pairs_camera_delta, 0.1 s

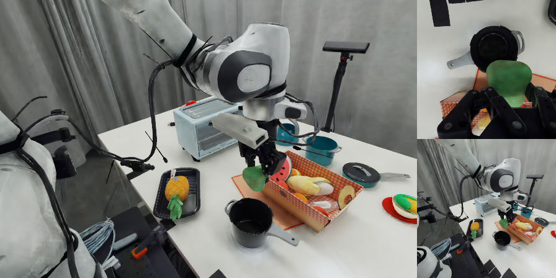R 129 93 559, 5 88 47, -56 -36 75, 47. Camera 557, -9 -86 -50

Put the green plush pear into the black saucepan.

position x=-11 y=+4 z=-8 rotation rx=+1.7 ry=+0.3 rz=-1.9 grip=-40
